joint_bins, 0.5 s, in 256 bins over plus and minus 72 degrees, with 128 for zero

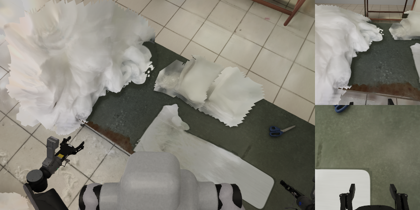R joints -70 26 70 -93 46 50 38, 44 -651 129, 44 -11 -89, -56 -81 -17, 69. L joints 44 17 -58 -119 -13 25 -69, 265 425 214, 76 -31 -57, -39 -92 -1, 70. Camera 5 -8 1332, 38 1 -93, 0 -100 -1

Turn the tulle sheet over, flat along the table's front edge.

done
